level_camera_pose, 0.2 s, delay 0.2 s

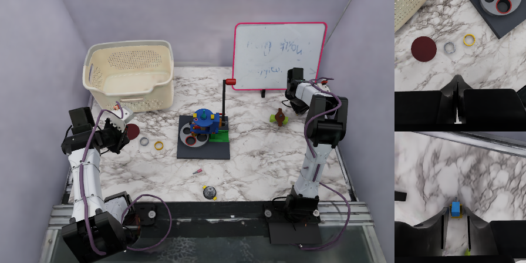R 490 906 630, 70 69 18, 24 1 -97, 27. L -247 765 398, 45 67 59, 80 -1 -61, 0. Camera 940, 1 87 49, 100 -1 0
R623726408570569518524501403027 L438691349545567559580499439000

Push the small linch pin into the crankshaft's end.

R623726408570569519524502403000
